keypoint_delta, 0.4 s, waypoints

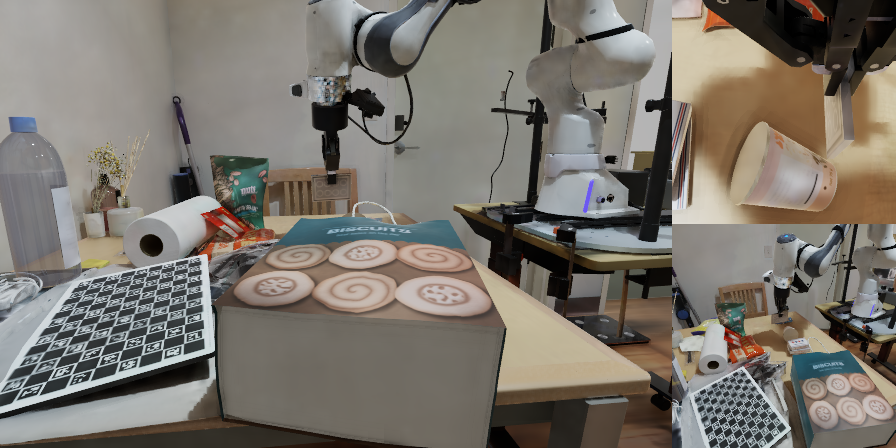R -12 75 825, 0 95 31, -10 -31 94, 6. Camera 230, 0 21 98, 100 1 0

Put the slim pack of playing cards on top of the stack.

R544541329495442611500429588
